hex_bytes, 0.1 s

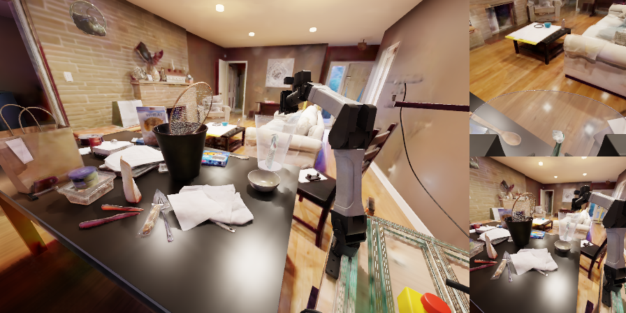R 265 129 895, -16 33 93, 99 1 17, 33. Camera 486, 2 40 91, 100 -4 0

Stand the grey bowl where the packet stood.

79577C72783179E7F0915
